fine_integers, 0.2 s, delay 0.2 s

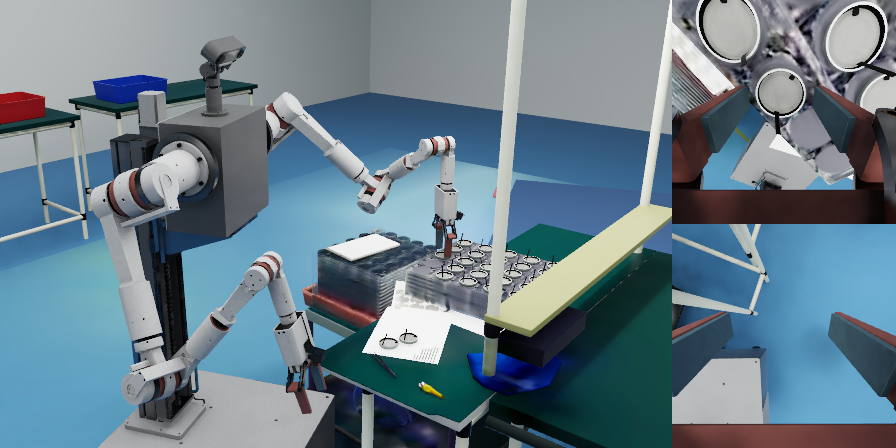R 454 -399 28, 28 1 -96, -2 -100 -2, 78. L 589 353 96, 1 -1 -100, 52 -85 1, 58. Base. Camera 898 -1635 902, -29 89 -34, 95 31 0
45434,-39895,2771,-30959,370,-4424,7820,58885,35339,9566,30157,8524,63,5795,0,0,0

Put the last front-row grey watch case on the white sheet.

45417,-39875,2751,-30956,371,-4447,7820,58830,35327,8732,30168,8533,31,5827,-2,3,-2
